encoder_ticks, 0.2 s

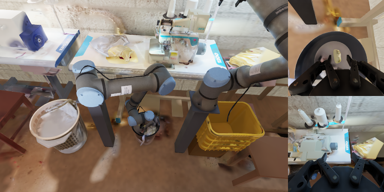R joints -72 -54 -111 -78 82 15, 371 -412 1192, 48 0 -88, 0 -100 -1, 88. L joints -155 -189 -108 23 112 -149, 107 39 264, 32 21 -93, 94 -16 29, 57. Camera -619 -2 1512, 65 3 -76, 7 -100 3
1224,1434,785,1164,2983,2219,88,282,-106,821,2314,3319,350,57

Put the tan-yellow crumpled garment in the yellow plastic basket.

1224,1434,785,1164,2983,2219,88,303,-6,704,2334,3289,385,57
